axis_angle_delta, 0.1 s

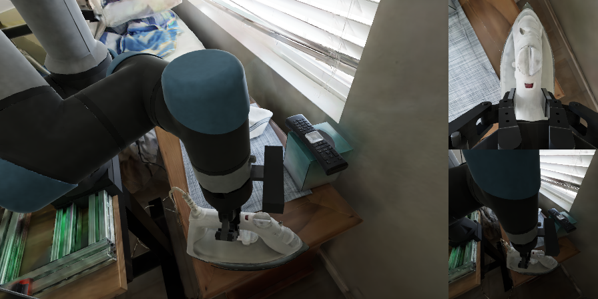R 289 -292 167, 0 0 -100, -53 -85 0, 32. Camera 248 -468 559, 18 65 -74, 91 -39 -13

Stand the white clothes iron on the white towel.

position: 0.2 0.5 0.0; rotation: 0.28 -0.96 0.06 0.1; gripper: 0.0
